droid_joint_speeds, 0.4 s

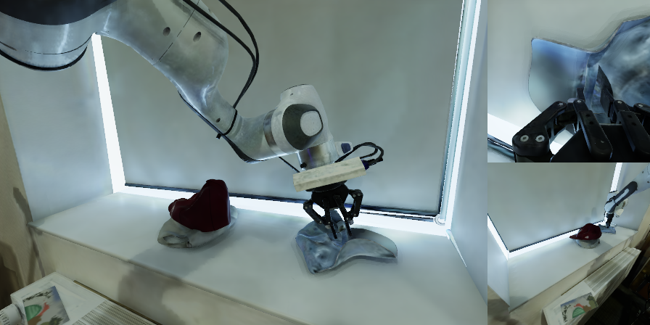R joints -30 56 -8 -71 -11 136 -29, 616 -504 50, -2 -30 -95, -2 95 -30, 28. Camera 57 -441 339, 94 28 -21, 28 -96 -5

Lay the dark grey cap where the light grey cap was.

[-0.02, 0.05, 0.01, 0.04, 0.01, 0.00, 0.00, 0.67]
